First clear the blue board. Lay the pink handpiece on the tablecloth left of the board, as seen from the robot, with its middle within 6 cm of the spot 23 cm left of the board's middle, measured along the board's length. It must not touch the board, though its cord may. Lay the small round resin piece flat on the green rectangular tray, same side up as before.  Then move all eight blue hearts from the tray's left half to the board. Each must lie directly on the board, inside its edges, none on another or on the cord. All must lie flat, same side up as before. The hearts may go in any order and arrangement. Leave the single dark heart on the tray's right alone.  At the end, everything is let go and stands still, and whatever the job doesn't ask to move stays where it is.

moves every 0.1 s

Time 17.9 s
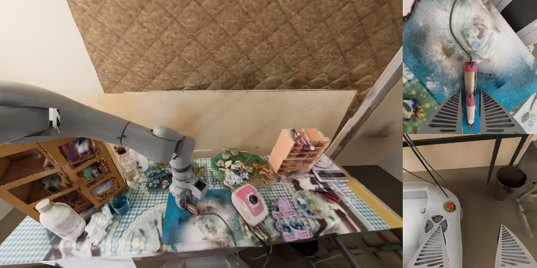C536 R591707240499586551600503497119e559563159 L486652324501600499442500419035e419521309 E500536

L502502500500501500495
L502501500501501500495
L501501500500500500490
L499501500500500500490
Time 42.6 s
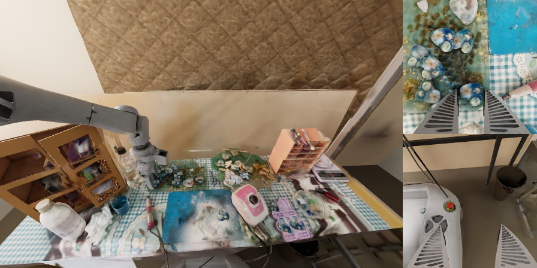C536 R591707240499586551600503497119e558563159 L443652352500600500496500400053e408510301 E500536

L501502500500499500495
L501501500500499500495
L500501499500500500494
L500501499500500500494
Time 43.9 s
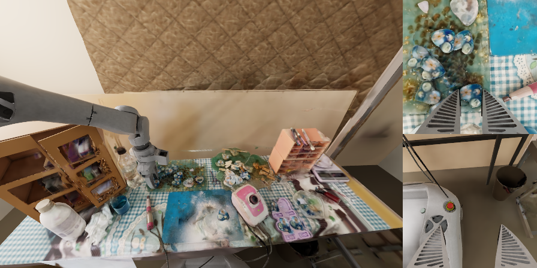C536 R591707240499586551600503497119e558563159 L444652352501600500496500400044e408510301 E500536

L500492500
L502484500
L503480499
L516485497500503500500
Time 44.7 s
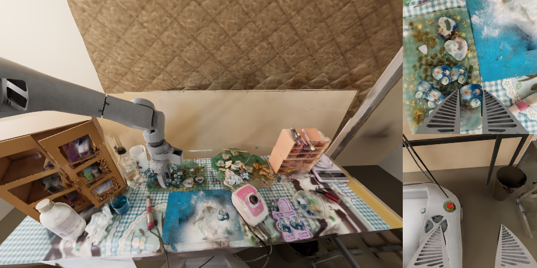C536 R591707240499586551600503497119e558563159 L461645348501600501486501401044e414506304 E500536

L564502482499511501500
L565502481499512501500
L565503480499513501500
L565503482500512500500
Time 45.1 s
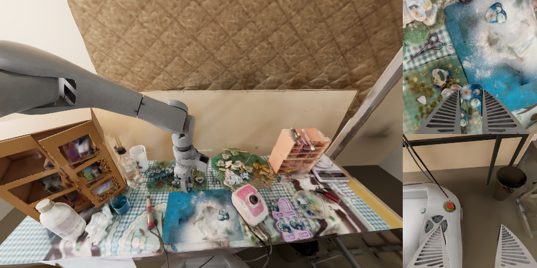C536 R591707240499586551600503497119e558563159 L490645340501600501468501405044e432507312 E500536

L565502482500512500500
L563502482499511501500
L561502482499511501500
L551504484499509501500
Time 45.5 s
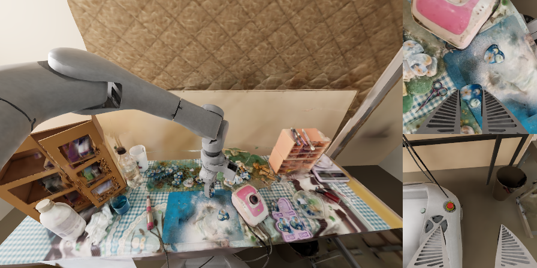C536 R591707240499586551600503497119e558563159 L515645334501600500454501411044e451510315 E500536

L541506486499508501500
L527510492500505500500
L517514495500503499500
L508513498
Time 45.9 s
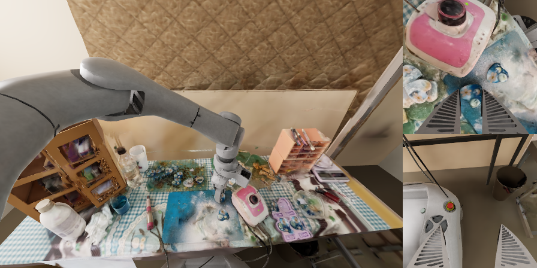C536 R591707240499586551600503497119e558563159 L524649331501600500449500414044e460513315 E500536

L503512500
L502508501
L502504501
L501501501500501500514
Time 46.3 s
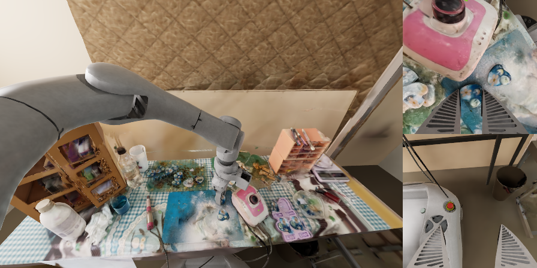C536 R591707240499586551600503497119e558563159 L524652330501600500449500414046e461515315 E500536

L501501501500501500509
hold
hold
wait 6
L500495501
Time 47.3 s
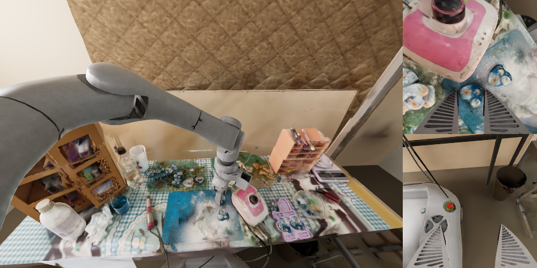C536 R591707240499586551600503497119e558563159 L525652331501600500448500415053e461515315 E500536

L500490501
L498484502500499500500
L495481502500497500500
L481487509500492500500
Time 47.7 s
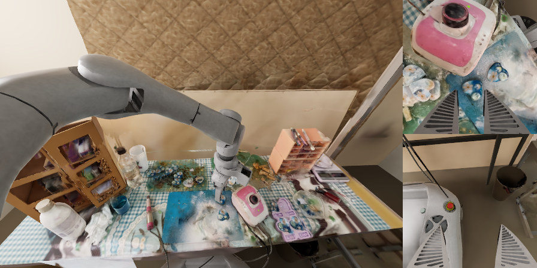C536 R591707240499586551600503497119e558563159 L523647332501600500450501413053e459512315 E500536

L470494516500488500500
L456498526500483500500
L446499531500479500500
L438500534500476500500
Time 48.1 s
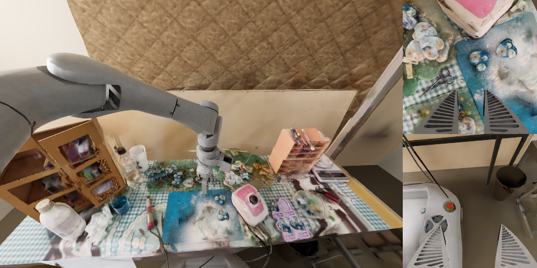C536 R591707240499586551600503497119e558563159 L506645343501600501472501404053e446511315 E500536

L436500534500476500500
L435501535499475500500
L436501535499475500500
L436502533499475500500
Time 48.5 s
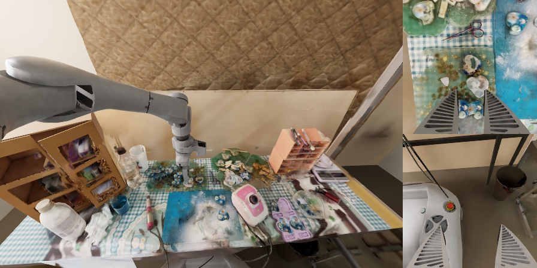C536 R591707240499586551600503497119e558563159 L481645359501600501504501400053e432512313 E500536

L437502531499476500500
L445505526499479500500
L454507521499482500500
L470508512499488500500e500505501
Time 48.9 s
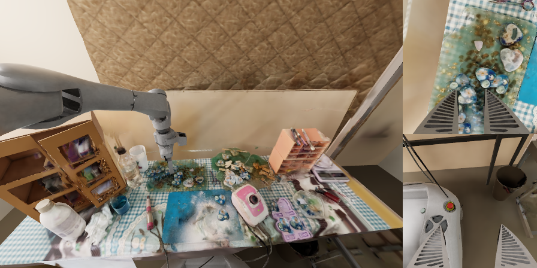C536 R591707240499586551600503497119e558563159 L461647370500600501531501405053e426514312 E500536

L482508506499492500500e502503502
L495502506500497500500
L500501502
L502502498
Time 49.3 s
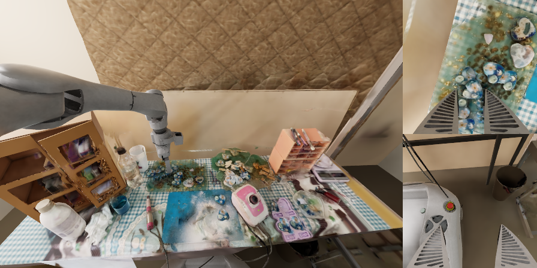C536 R591707240499586551600503497119e558563159 L458647372500600501535501406053e427515312 E500536

L501501498
L501501498
L501501498
L501501498
L501501498
L501501498
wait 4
L500502500500499500500
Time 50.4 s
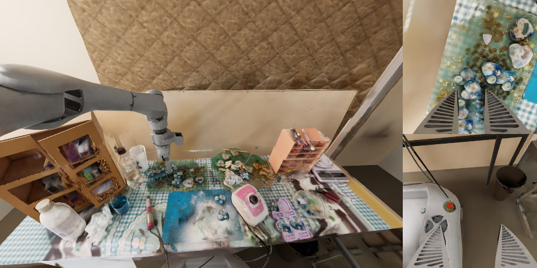C536 R591707240499586551600503497119e558563159 L458648371500600501535501406053e427515312 E500536

L500504500
L500506501
L500507501500499500500
L500507501
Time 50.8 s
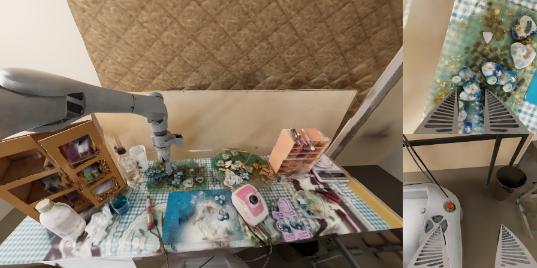C536 R591707240499586551600503497119e558563159 L458650371500600500536500407053e427517313 E500536

L501507502
L502505503
L502504503
L501502503
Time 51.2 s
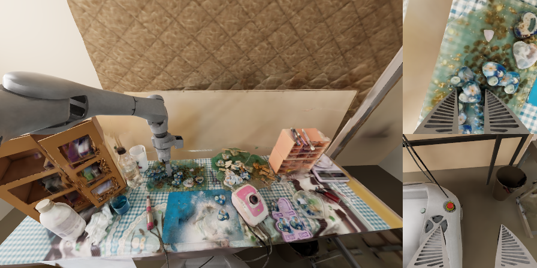C536 R591707240499586551600503497119e558563159 L458653371500600500536500407053e428518313 E500536

L501501503
L501500503501500500495
L501500503501500500495
L501500502500500500494
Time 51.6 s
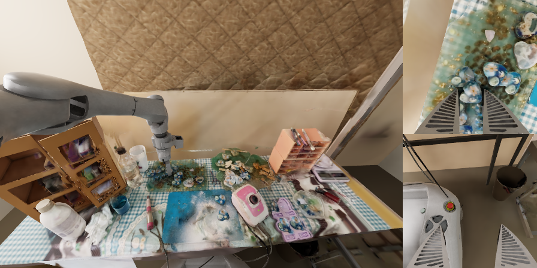C536 R591707240499586551600503497119e558563159 L458653371500600500536500407047e428518313 E500536

L501500501500500500494
L501500501500500500494
L501500500500500500494
L501500500500500500495
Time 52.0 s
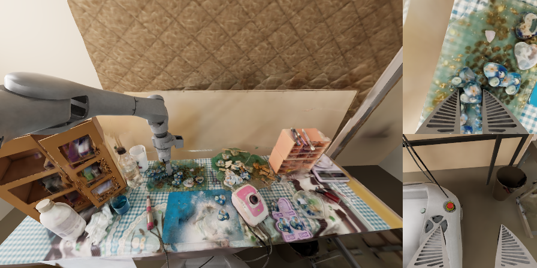C536 R591707240499586551600503497119e558563159 L458653371500600500536500407044e428518313 E500536

L500500500500500500495
L500500500500500500507
hold
hold
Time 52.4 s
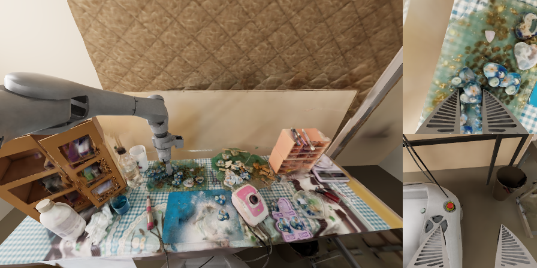C536 R591707240499586551600503497119e558563159 L458653371500600500536500407044e428518313 E500536

hold
L500495500
L500490500
L501483498500501500500
L503479495500502500500
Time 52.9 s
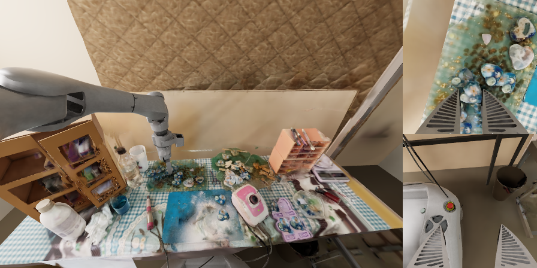C536 R591707240499586551600503497119e558563159 L459648371501600501535501406044e427516312 E500536

L512486485500507500500
L520493476500512500500
L530497464500519500500
L537498457500523500500
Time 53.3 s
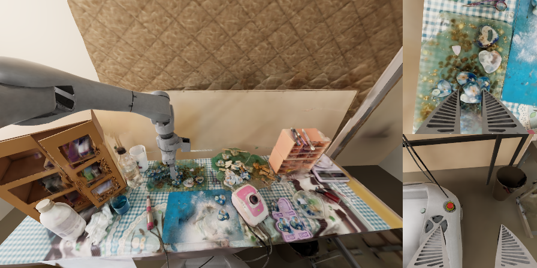C536 R591707240499586551600503497119e558563159 L470646358501600500515499401044e425511311 E500536

L543498454501526500500
L545498453501527500500
L547499451501528500500
L547499452501528500500
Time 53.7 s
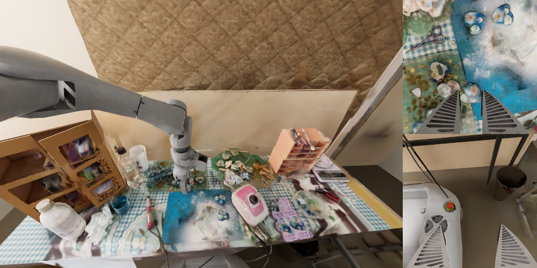C536 R591707240499586551600503497119e558563159 L488646337501600500478500403044e430508311 E500536

L547499451501527500500e532490507
L547499452501527500500e537491506
L539501457500523501500
L534503466500520500500
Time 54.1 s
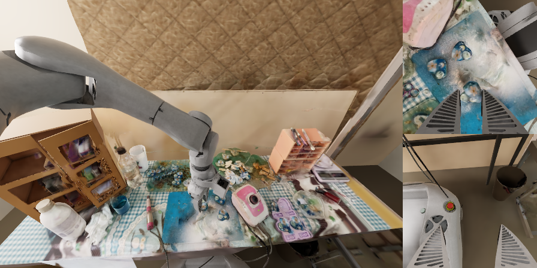C536 R591707240499586551600503497119e558563159 L504646319501600500446500416044e442506313 E500536

L522509479500513500500
L513514485500508500500
L506515494500504500500
L502514499
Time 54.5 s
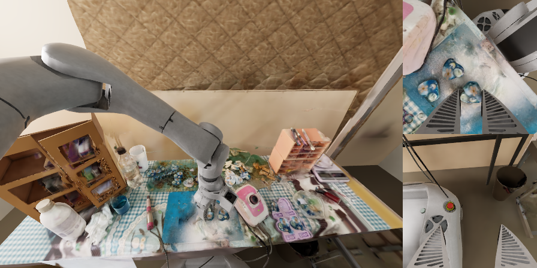C536 R591707240499586551600503497119e558563159 L509650313501600499438500421044e448508314 E500536

L501509502
L501505502
L501502503501500500514
L500502503501500500509
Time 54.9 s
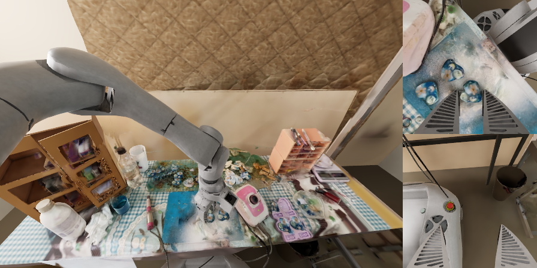C536 R591707240499586551600503497119e558563159 L509652313501600499438500422051e449510315 E500536

L499501503
L499501503
L499501502
L499500502
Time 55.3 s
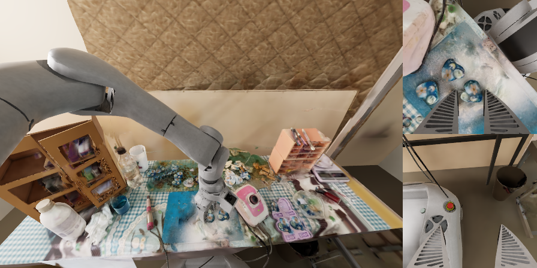C536 R591707240499586551600503497119e558563159 L509652313501600500438500422053e449510315 E500536

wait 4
L500496500
L500491500
L498484502500499500500
L495479504499497500500
L487485515499491500500
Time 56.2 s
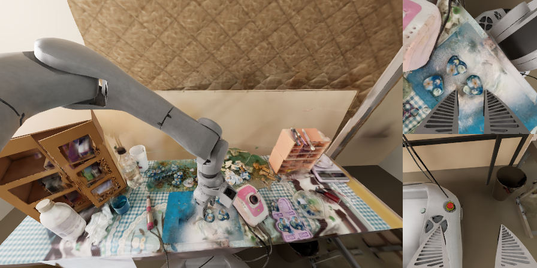C536 R591707240499586551600503497119e558563159 L507647316501600500440501420053e446506314 E500536

L481493525499486500500
L470498539499480500500
L462499548499476500500
L459499552499473500500
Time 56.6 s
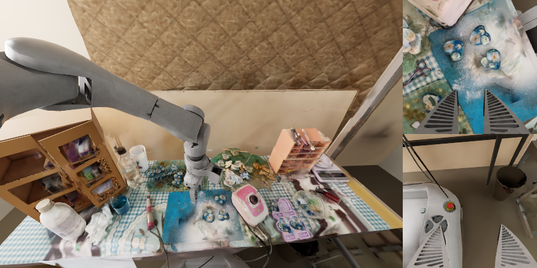C536 R591707240499586551600503497119e558563159 L496645334501600501465501406053e437506313 E500536

L458500553499472500500
L457501553499471500500
L458501553499472499500
L460501553499472499500
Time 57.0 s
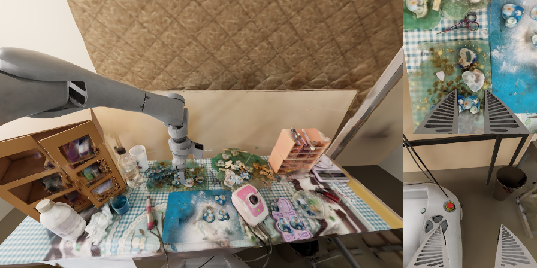C536 R591707240499586551600503497119e558563159 L479645357500600502504502400053e432510313 E500536

L461502552499472499500
L467504544499476499500
L473507536499480499500
L485507522498487499500
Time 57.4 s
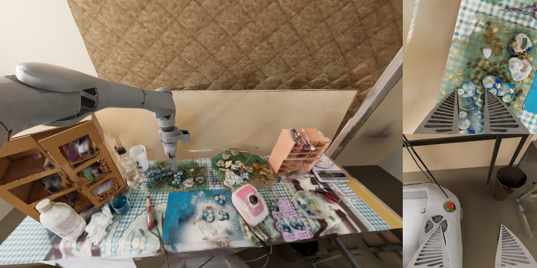C536 R591707240499586551600503497119e558563159 L465646376500600502535502406053e435515314 E500536

L493507513498492499500
L500504505499497499500
L502503500
L504501499
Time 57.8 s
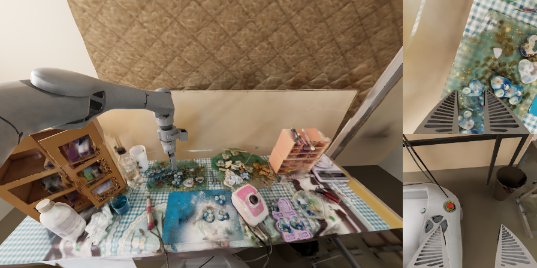C536 R591707240499586551600503497119e558563159 L464648378500600501540501408053e438517315 E500536

L504501499
L503501499
L503501499
L503501499
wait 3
L501501500500502500500
L502503500500505500500
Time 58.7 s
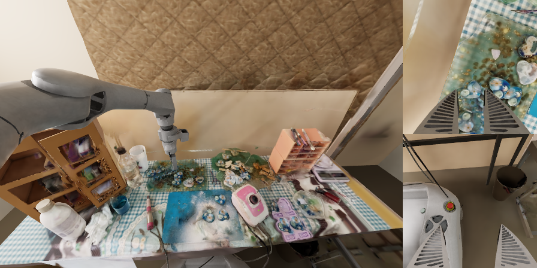C536 R591707240499586551600503497119e558563159 L464648378501600500538500408053e438517315 E500536

L500506501500505500500
L500507501500503500500
L499508501
L499508500
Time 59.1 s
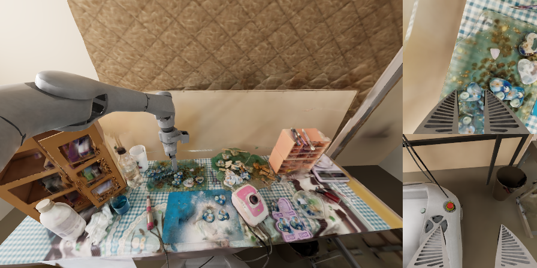C536 R591707240499586551600503497119e558563159 L465651378501600500535499406053e438519315 E500536

L498507501
L498505502
L498503502
L498502502
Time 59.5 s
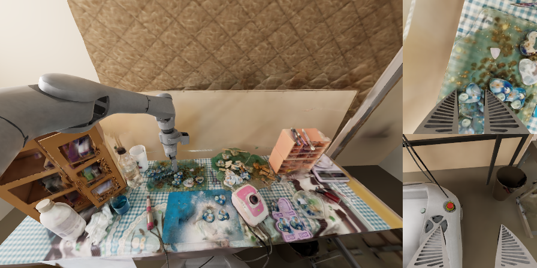C536 R591707240499586551600503497119e558563159 L465652378501600500535499406053e439520316 E500536

L498501502501501500495
L498501502501501500495
L498500502501500501494
L498500503501500501494
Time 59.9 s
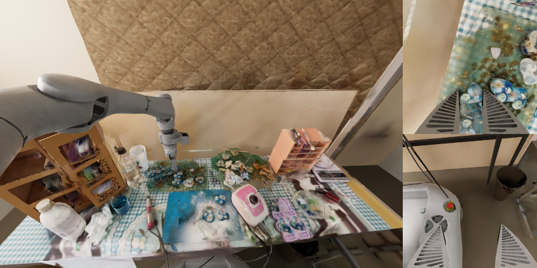C536 R591707240499586551600503497119e558563159 L465653378501600500534500406045e438520316 E500536

L498500501500500500494
L498500501500500500494
L499500500500500500495
L500500500500500500495
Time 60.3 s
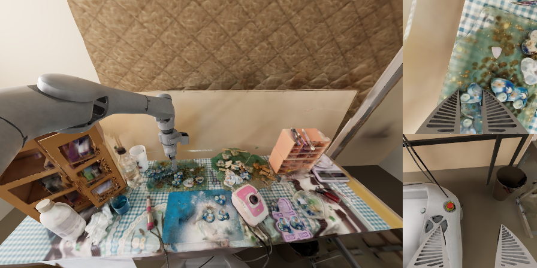C536 R591707240499586551600503497119e558563159 L465653378501600500534500406044e438520316 E500536

L500500500500500500507
hold
hold
hold
L500495500
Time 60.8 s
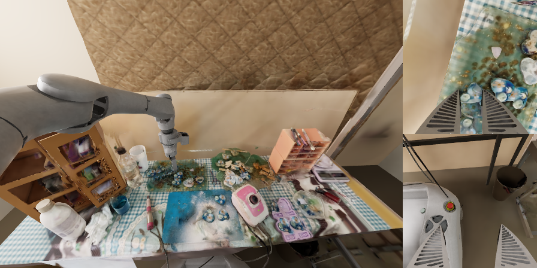C536 R591707240499586551600503497119e558563159 L465652378501600500534500406044e438519315 E500536

L500490500
L502485497500501500500
L505481494500502500500
L515487484500507500500
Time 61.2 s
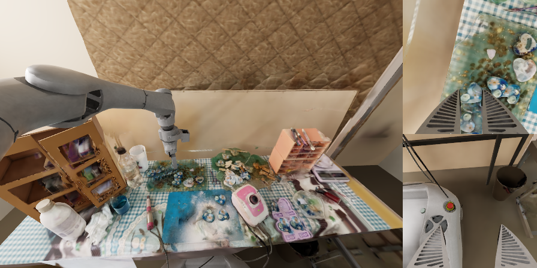C536 R591707240499586551600503497119e558563159 L466647377501600501530501405044e436515315 E500536

L524494474499511500500
L536498462499517500500
L543499454500521500500
L548499449500523500500
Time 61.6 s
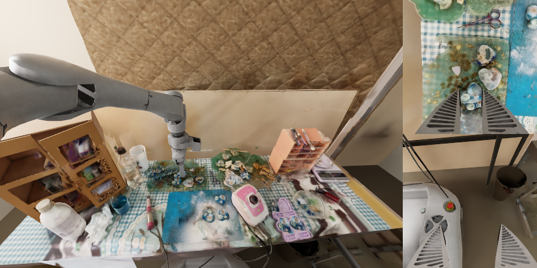C536 R591707240499586551600503497119e558563159 L479646363501600501509501400044e435511314 E500536

L549499448499523500500
L550498449500524500500
L549499451500524500500
L542501458500521500500
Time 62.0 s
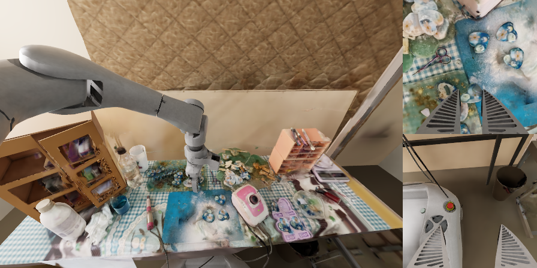C536 R591707240499586551600503497119e558563159 L499646340501600500473500404044e441509314 E500536

L537502465501518500500
L527508476501512500500
L517513485500507500500
L507515493500503500500
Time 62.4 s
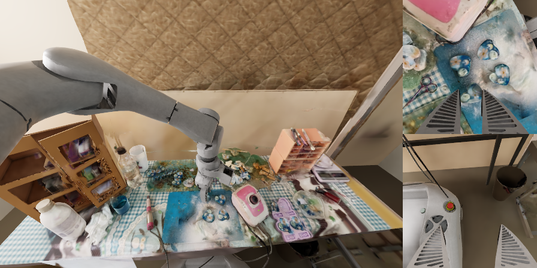C536 R591707240499586551600503497119e558563159 L508649331501600500459501409044e448510315 E500536

L502514497
L502510499
L502506499
L502503500500500499514
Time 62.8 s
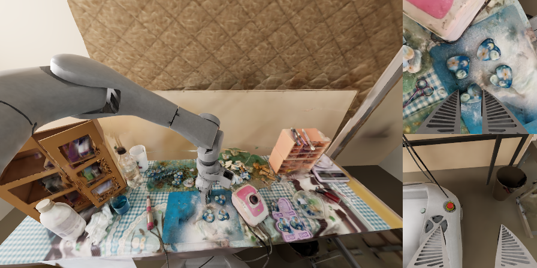C536 R591707240499586551600503497119e558563159 L508652331501600501459501409046e449512315 E500536

L501502500499500500509
hold
hold
hold
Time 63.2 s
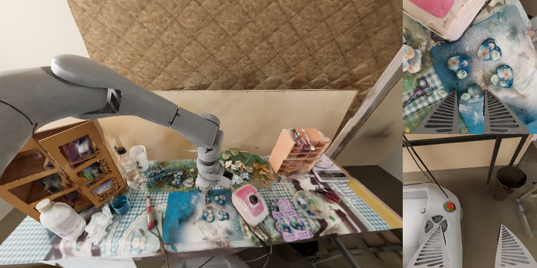C536 R591707240499586551600503497119e558563159 L508652331501600500459500409053e449512315 E500536

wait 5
L500495500
L500491500
L498484502
L495479504501499499500
